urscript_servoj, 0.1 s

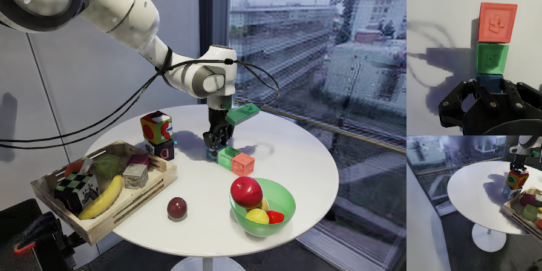R joints 3 46 -5 -85 6 131 -96, 715 -14 35, -1 0 -100, -100 -4 1, 46. Camera 190 -490 483, 60 64 -48, 72 -69 0
servoj([0.0473, 0.8087, -0.0810, -1.4857, 0.1002, 2.2913, -1.6687])
rq_move(122)

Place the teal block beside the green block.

servoj([0.0483, 0.8035, -0.0808, -1.4966, 0.1001, 2.2970, -1.6682])
rq_move(11)
